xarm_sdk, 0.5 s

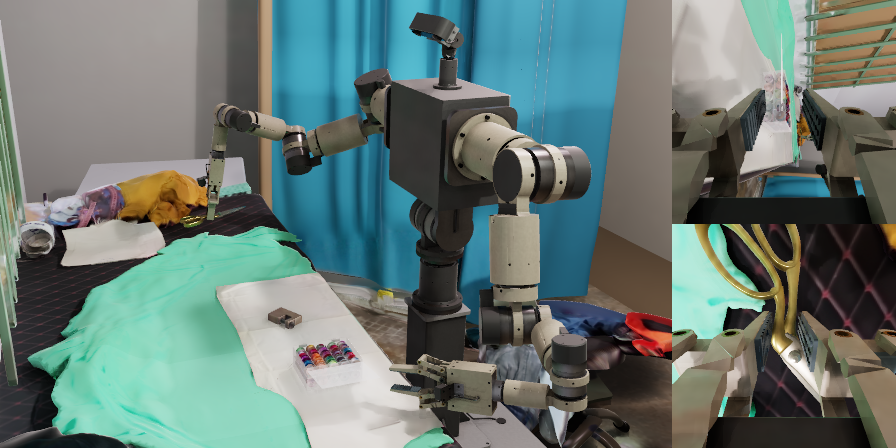R 500 -546 63, 17 -2 -99, -13 -99 0, 22. L 362 536 74, 70 -70 -12, 0 -17 99, 32. Camera 904 1678 842, -32 -88 -34, -94 34 0
right.set_servo_cartesian([500.2, -545.9, 63.4, -179.9, -9.9, -7.3])
right.set_gripper_position(253)
left.set_servo_cartesian([362.0, 535.7, 74.4, 97.0, -6.9, 44.2])
left.set_gripper_position(355)

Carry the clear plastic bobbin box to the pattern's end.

right.set_servo_cartesian([500.3, -545.8, 63.6, -179.9, -10.0, -7.4])
right.set_gripper_position(0)
left.set_servo_cartesian([398.3, 500.9, 69.0, 97.1, -7.4, 43.0])
left.set_gripper_position(360)
